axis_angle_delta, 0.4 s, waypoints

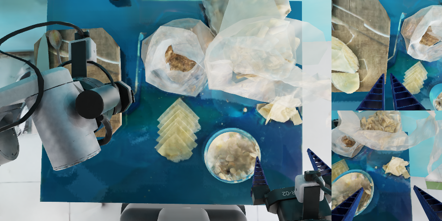R 246 -215 93, 80 14 -58, 16 -99 -1, 103. L 366 135 117, 22 -5 -97, 16 -98 9, 14. Camera 305 -2 870, 4 4 -100, 1 -100 -4

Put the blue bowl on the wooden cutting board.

left position: -9.3 -14.3 -0.4; rotation: -0.30 0.70 -0.64 12.9; gripper: 1.3
